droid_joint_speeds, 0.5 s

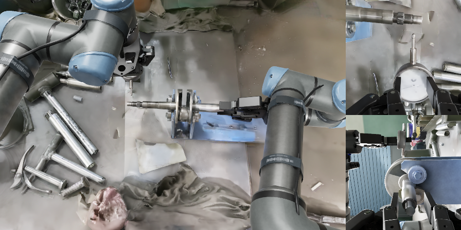R joints -83 -142 -59 -157 166 -89, 619 -48 191, -35 94 -1, 0 -1 -100, 35. L joints -80 -106 -87 -78 90 162, 610 215 228, -1 0 -100, -45 89 0, 35. Camera 288 -41 1048, 29 12 -95, 40 -92 1

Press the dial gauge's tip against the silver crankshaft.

[0.01, 0.01, -0.01, 0.01, 0.01, 0.00, 0.60, 0.00, 0.00, -0.01, 0.01, 0.00, 0.00, 0.60]
